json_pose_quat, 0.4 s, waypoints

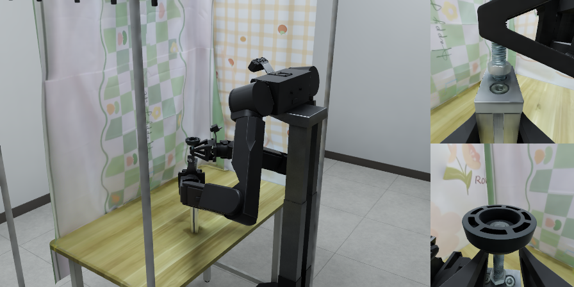R 279 177 352, 78 63 0, 63 -78 0, 36. L 272 185 267, 55 -83 1, -83 -55 0, 30. Camera -742 1464 979, 54 -77 -34, -82 -58 0
{"right": {"position": [0.279, 0.177, 0.352], "rotation": [0.236, -0.664, -0.237, -0.668], "gripper": 0.036}, "left": {"position": [0.272, 0.185, 0.267], "rotation": [0.336, 0.622, -0.333, 0.624], "gripper": 0.030}}

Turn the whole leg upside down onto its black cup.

{"right": {"position": [0.278, 0.179, 0.357], "rotation": [0.244, -0.663, -0.245, -0.664], "gripper": 0.044}, "left": {"position": [0.270, 0.184, 0.266], "rotation": [0.340, 0.620, -0.336, 0.621], "gripper": 0.000}}
